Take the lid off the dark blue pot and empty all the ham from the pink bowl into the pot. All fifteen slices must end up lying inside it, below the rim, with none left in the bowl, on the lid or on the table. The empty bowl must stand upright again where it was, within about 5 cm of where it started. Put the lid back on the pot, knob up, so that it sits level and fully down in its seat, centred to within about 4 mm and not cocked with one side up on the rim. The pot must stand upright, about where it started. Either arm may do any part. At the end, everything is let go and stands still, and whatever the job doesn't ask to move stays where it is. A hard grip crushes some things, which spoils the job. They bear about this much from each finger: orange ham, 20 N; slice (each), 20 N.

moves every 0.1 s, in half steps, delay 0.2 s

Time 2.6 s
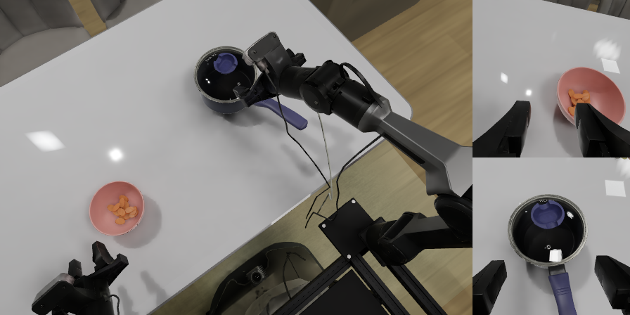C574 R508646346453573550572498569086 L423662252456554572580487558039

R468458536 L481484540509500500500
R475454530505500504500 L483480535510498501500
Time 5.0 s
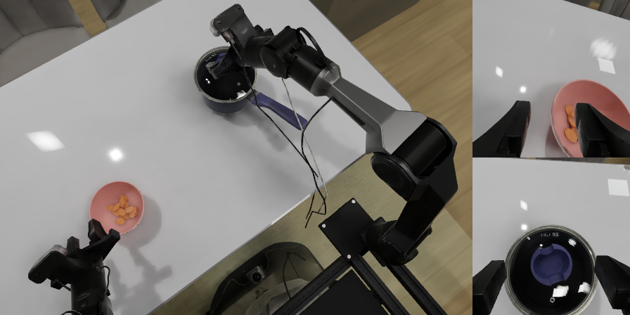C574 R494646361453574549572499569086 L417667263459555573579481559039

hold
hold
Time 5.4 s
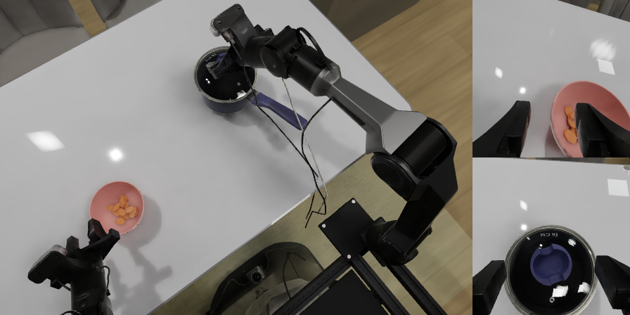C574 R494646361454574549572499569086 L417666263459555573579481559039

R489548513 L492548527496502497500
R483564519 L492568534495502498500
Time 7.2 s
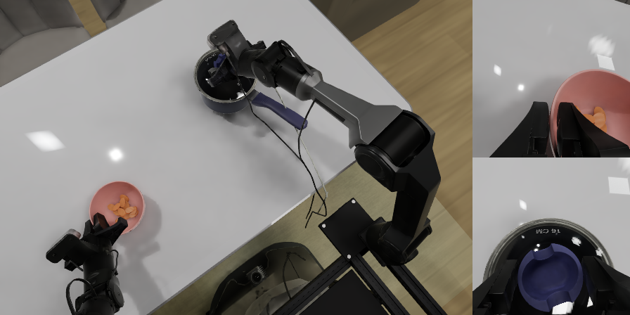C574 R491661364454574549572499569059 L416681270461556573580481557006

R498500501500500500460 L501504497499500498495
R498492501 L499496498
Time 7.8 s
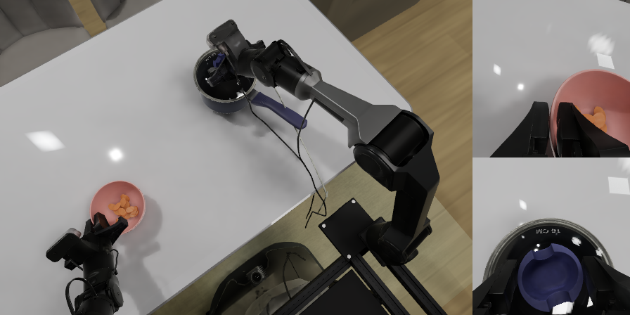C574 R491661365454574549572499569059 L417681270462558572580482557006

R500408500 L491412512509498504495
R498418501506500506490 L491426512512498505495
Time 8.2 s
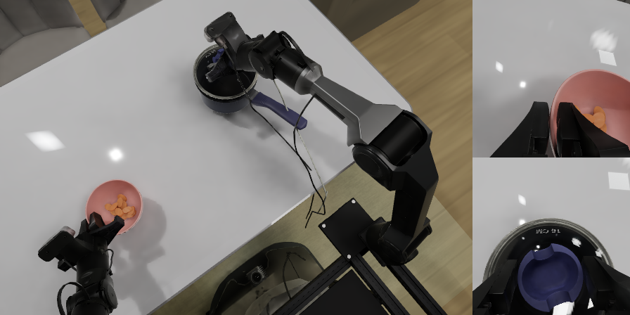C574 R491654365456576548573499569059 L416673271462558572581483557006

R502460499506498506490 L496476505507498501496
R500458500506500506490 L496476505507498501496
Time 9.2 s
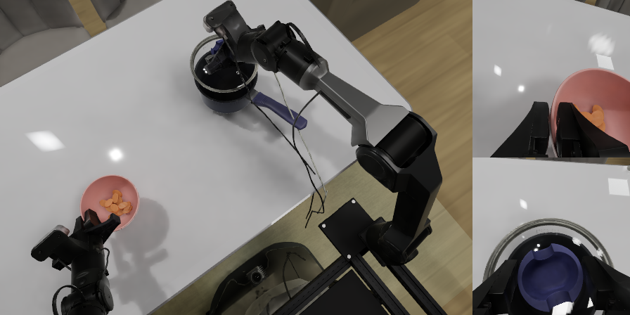C574 R491649365454574549572499569059 L416670271461556573581482557006

hold
hold
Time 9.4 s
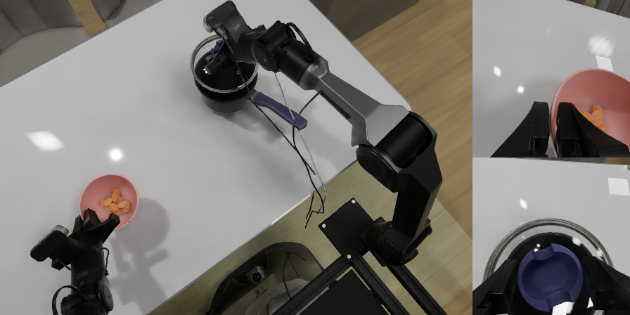C574 R491649365454574549572499569059 L416669272461556573580481557006

hold
R518502515500504500490 L498484522504502503496
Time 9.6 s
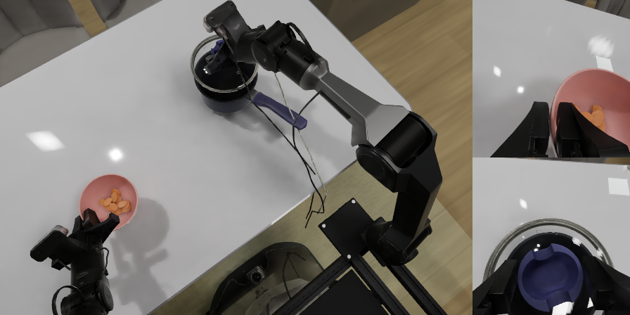C574 R491649365454574549572499569059 L416669272461556573580481557006

R533500530500510500490 L496468541508504507496
R549500544500514500490 L495456560512506509496
R556500547500514500490 L500458571512510509496
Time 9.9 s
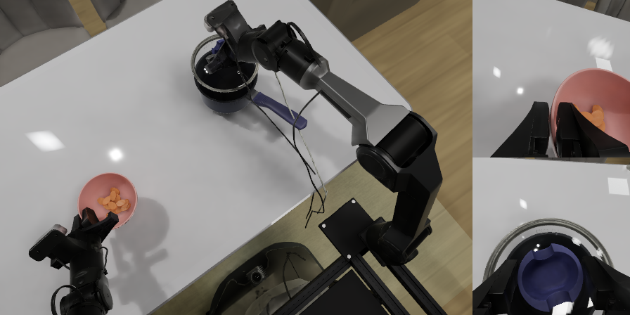C574 R492649366455574549573499568059 L414666274460553575580481557006

R554498543500514500490 L502464570511510508496
R548500537500512500490 L504464573513510507496
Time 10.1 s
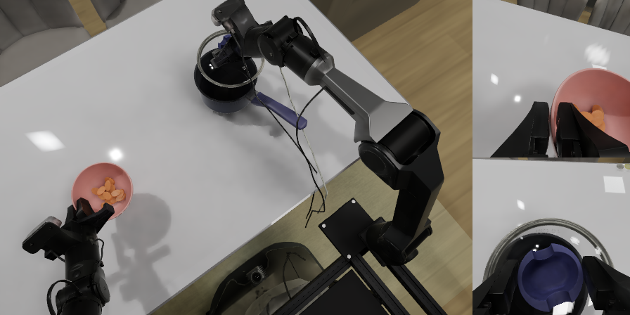C574 R497649370457574551576499565059 L413661280460548578582481554006

R544498533500512500490 L508460576514512508496
R543498531500510500490 L510456579515512510496
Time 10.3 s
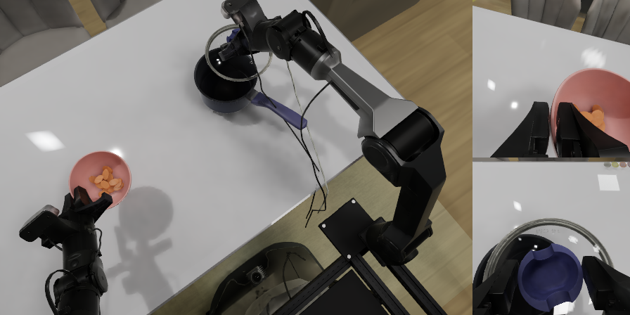C574 R502649374459574553579499562059 L413658285460545580583481552006

R530498522500508500490 L510468559511510508496
R530498522502508499490 L512468559511510508496
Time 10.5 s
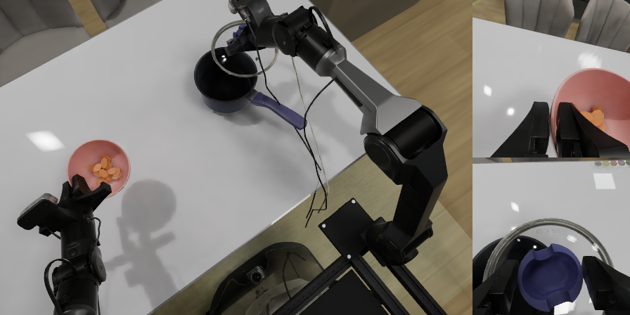C574 R505649376461574554580499560059 L413655291462540583585480549006

R530498522502508499490 L514464566514510508496
R534496524501510502490 L517456580516512512496
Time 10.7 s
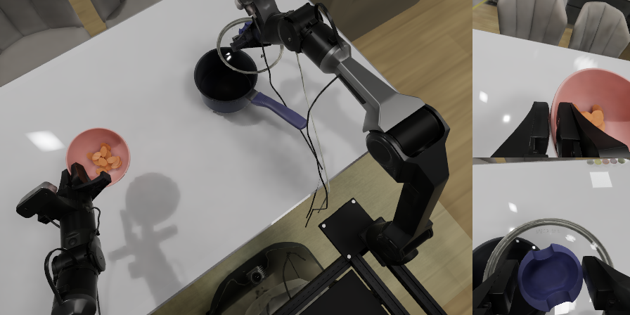C574 R508649378462575555582499558059 L413652296462538585586480547006

R530496520501508502490 L516462562513510511496
R530496520500508500490 L520460560515510510496
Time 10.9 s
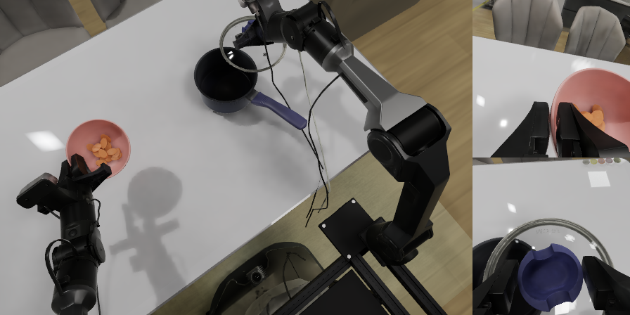C574 R510649380463574556583499556059 L414650302464534587588480544006

R529496518500506500490 L523456565515510510496
R532496521502508499490 L525448578517512511496
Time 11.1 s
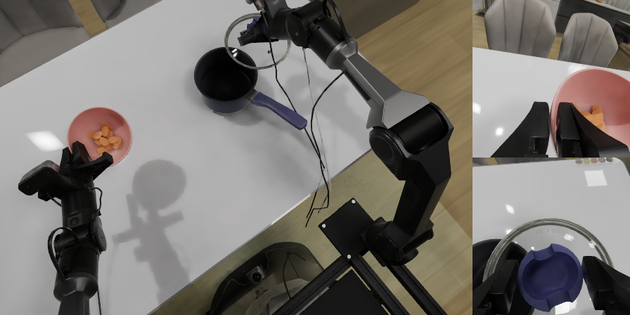C574 R513648381464574556584499554059 L415648306465530589589481541005

R526498518502506499490 L521456559515510510496
R525498516503506501490 L526454559516510512496
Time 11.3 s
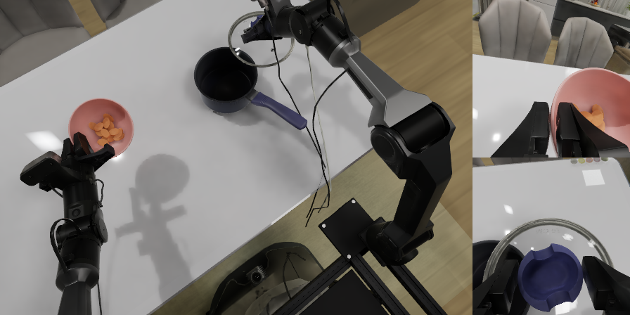C574 R515648383466575557585499552059 L416646312467527591590482538005

R525498516501506502490 L530452563517510514496
R529498518501506502490 L537444575519512514496
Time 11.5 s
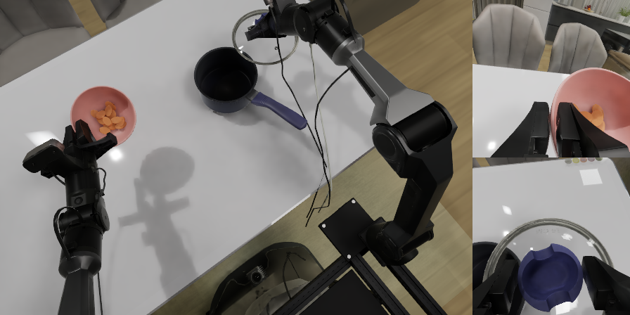C574 R517648384467575558586499551059 L417644317468523592592482536005

R522498515 L532450558516510512496
R519498514502504499490 L536448556517510514496
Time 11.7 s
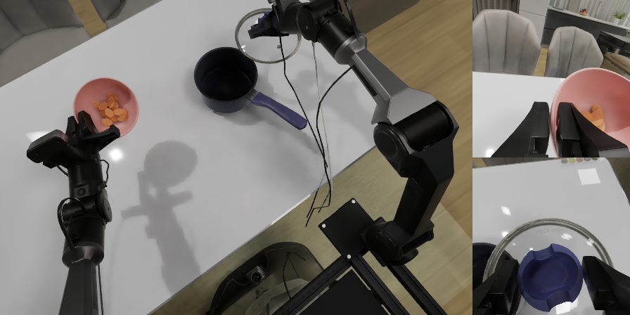C574 R520648385468575558587499549059 L419642323470519593593484533005

R518498513502506499490 L540444560518512515496
R522498515502506499490 L548438570520514516496
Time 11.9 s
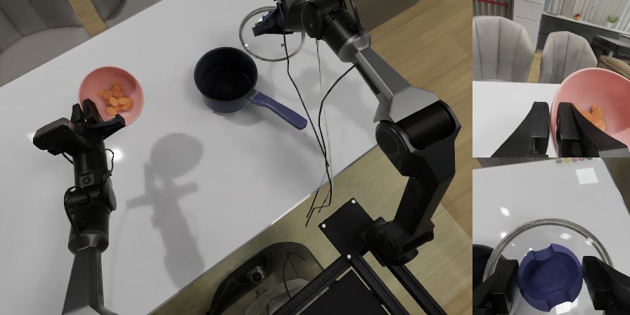C574 R522648386468575559587499548059 L421641328472517595594485530005

R518498513 L540444551517510514496
R521498513502506499490 L546442550517510518496
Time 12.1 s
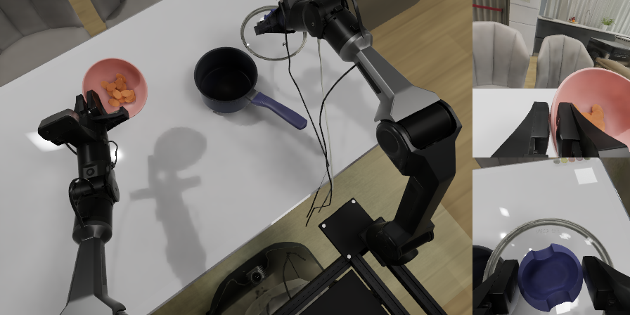C574 R523648387469574559588499547059 L423639334474513596595487527005

R521498513 L552440553519512522496
R524498514500506500490 L562436562520514523496
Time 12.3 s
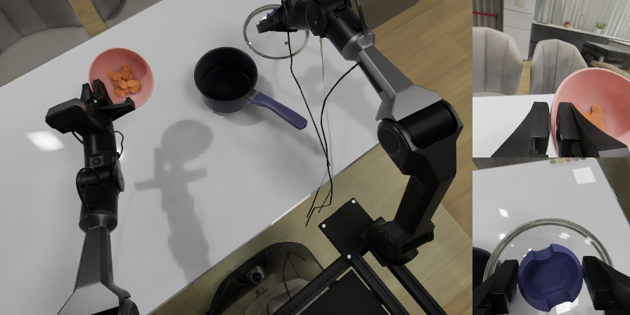C574 R524648388469574559589499546059 L426638338477510597596490524005

R520498512 L552440544517510518496
R519498510 L557438541516510521496
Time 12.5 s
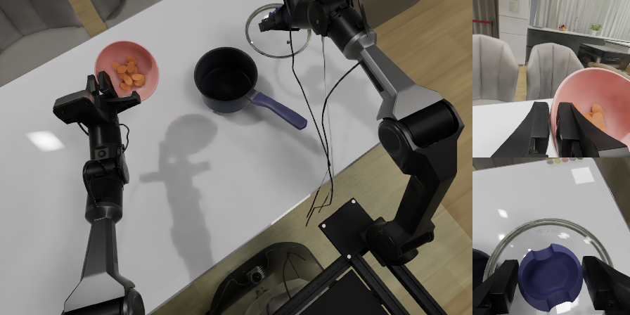C574 R526648388470574560589500545059 L429637344479506598598494521005

R517500511502504499490 L564436542516510525496
R520500512 L573434549517512530496
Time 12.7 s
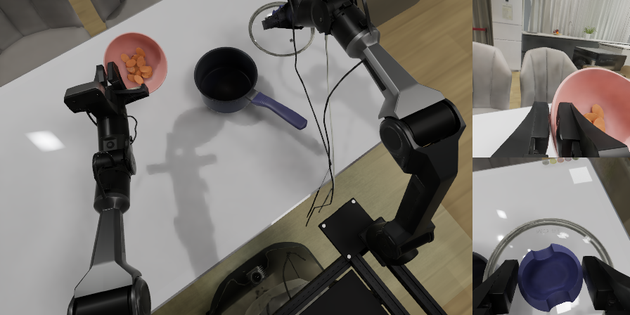C574 R528647389471574560590499544059 L433637348482503598598498518005

R514500508 L560440533514510522496
R517500509500504500490 L564444529510510526496
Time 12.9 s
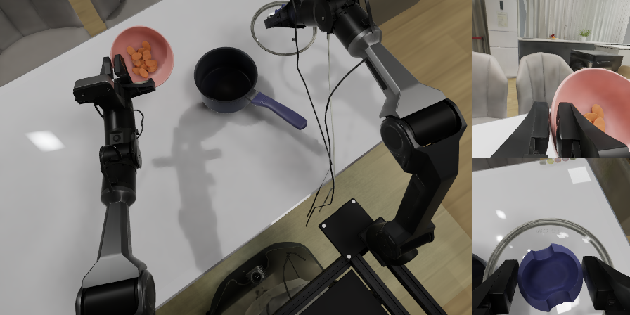C574 R529647390472574561590499543059 L438635352485498599599505515005

R517500511500506500490 L571442529510508534496
R517500509 L566440525510508534496
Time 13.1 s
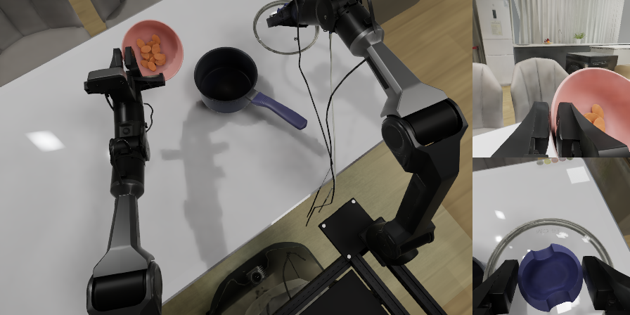C574 R531647391472574561591499542059 L442635356487496599599508513005

R519500510 L575442520511508540496
R522502511500506500490 L577442515510506543496
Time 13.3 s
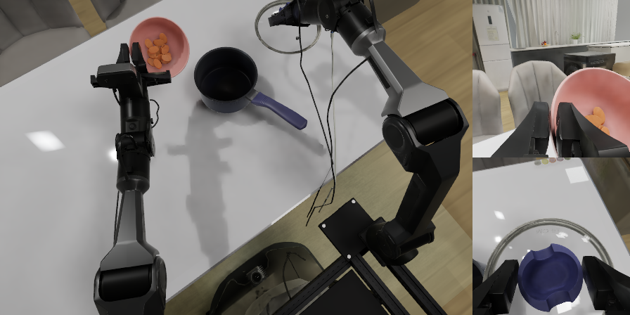C574 R532647391473574561591499541059 L447635359490495599598519511005

R523500512 L574440509509504552496
R523500512500506500490 L571438504508502555496
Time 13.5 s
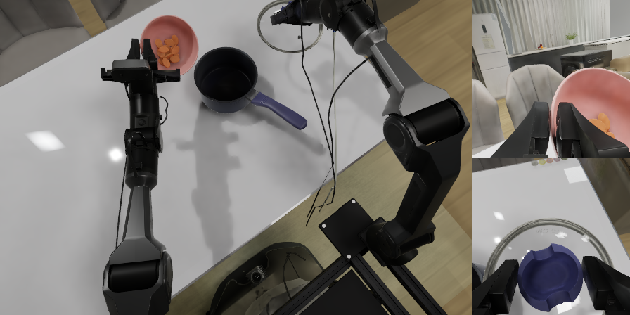C574 R534647392474574562592499540059 L452636361493493600596528508005

R520500512 L563434497509502552496
R519502510500504500490 L555430492508500551496
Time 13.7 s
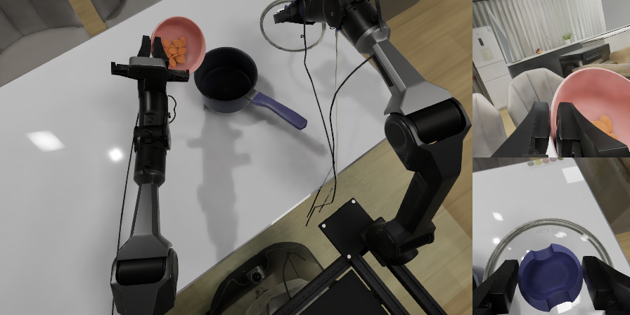C574 R536647393475574562592499539059 L457636363496493600590543507005

R518504508500504500490 L553428489508500551496
R516504507 L555428488509500552496
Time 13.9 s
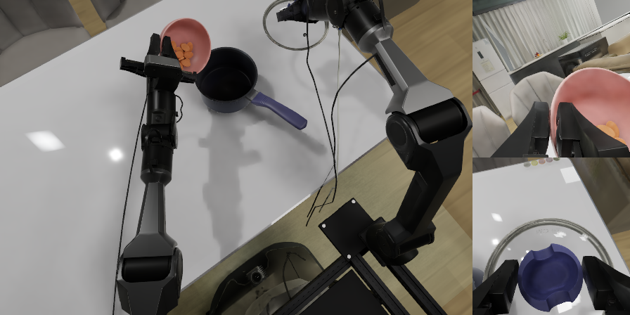C574 R537647393475574562593499537059 L461636363498493600583555505005

R516504507500504500490 L559428488510502551496
R514504508 L561426487512502551496
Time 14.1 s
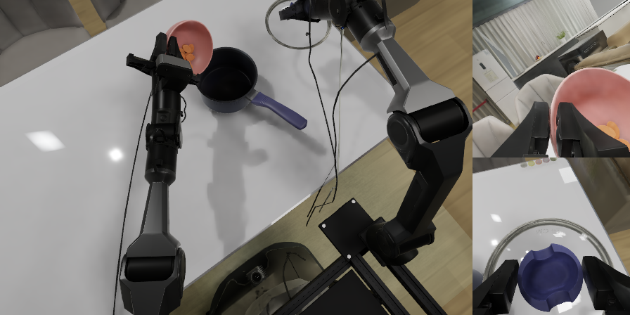C574 R539647394476574563593499537059 L464636363499494600574567504005

R510504506 L563426486512502551496
R505504504 L565428485513502552496
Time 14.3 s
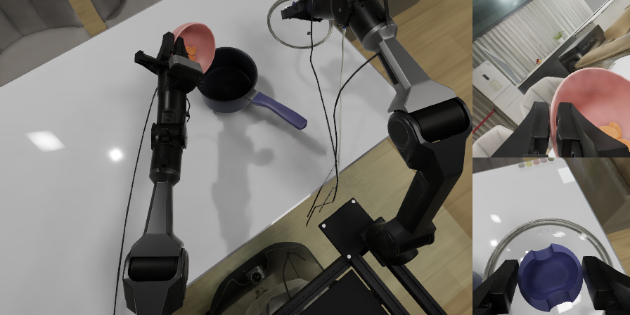C574 R540647394477574563593499536059 L468636364501494600564577504005

R501504502 L565430485513502552496
R499504503 L565432485513502552496
